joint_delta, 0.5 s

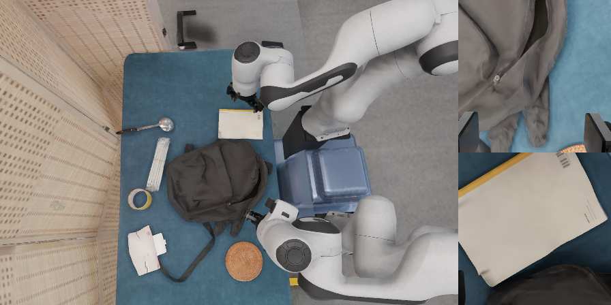R joints -7 -30 6 -157 5 125 75, 347 -254 239, -4 1 -100, -82 57 4, 85. L joints -14 -44 8 -162 -10 125 72, 331 172 288, 9 -25 -96, -86 46 -20, 62. Camera 430 183 1195, -1 -25 -97, -100 6 0

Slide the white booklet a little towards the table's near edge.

R468549530493515563637500 L383574557447415652643501
